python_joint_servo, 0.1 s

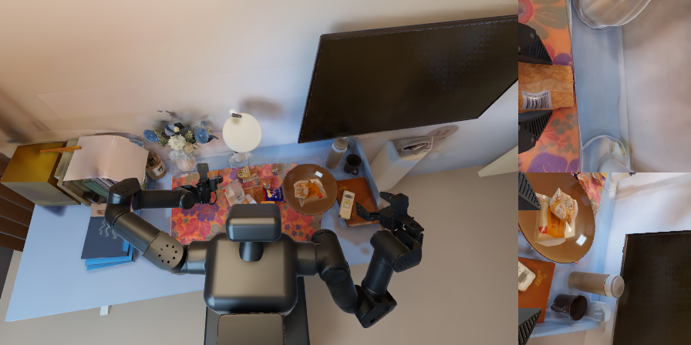R joints 25 -21 -76 -153 0 73 95, 271 -454 275, 76 30 -58, 38 -93 2, 108. L joints -95 59 -134 -121 113 -13 53, 488 227 25, 62 4 -78, 7 -100 0, 56. Camera -154 -27 1282, 47 1 -88, 0 -100 -1
right.servo_j([0.438, -0.366, -1.322, -2.673, -0.001, 1.274, 1.650])
right.gripper.move(0.108)
left.servo_j([-1.659, 1.033, -2.341, -2.112, 1.971, -0.220, 0.925])
left.gripper.move(0.056)

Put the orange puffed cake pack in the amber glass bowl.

left.servo_j([-1.736, 1.071, -2.322, -2.174, 2.003, -0.160, 0.962])
left.gripper.move(0.054)
